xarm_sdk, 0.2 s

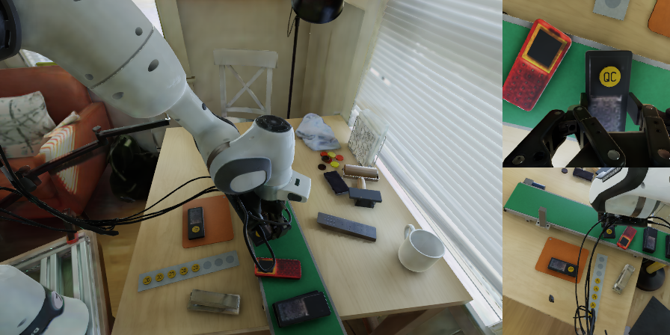R 541 -51 87, 0 -2 -100, 5 100 -2, 50. Camera 303 -359 679, 38 63 -68, 85 -53 -2
arm.set_servo_cartesian([541.4, -51.0, 87.3, -178.9, 0.3, 176.9])
arm.set_gripper_position(481)

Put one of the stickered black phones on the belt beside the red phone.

arm.set_servo_cartesian([559.6, -64.1, 76.3, -179.9, -0.1, 167.3])
arm.set_gripper_position(289)
